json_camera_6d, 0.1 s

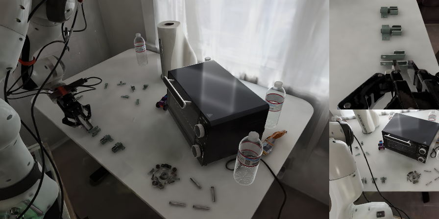R -322 76 952, 66 75 -10, -66 51 -55, 21. Camera 647, -9 -78 -62
{"arm": {"position": [-0.322, 0.076, 0.952], "rotation": [0.359, -0.427, -0.830, -0.664, 0.509, -0.548], "gripper": 0.021}}

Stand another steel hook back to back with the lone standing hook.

{"arm": {"position": [-0.315, 0.083, 0.948], "rotation": [0.359, -0.425, -0.831, -0.664, 0.509, -0.548], "gripper": 0.000}}
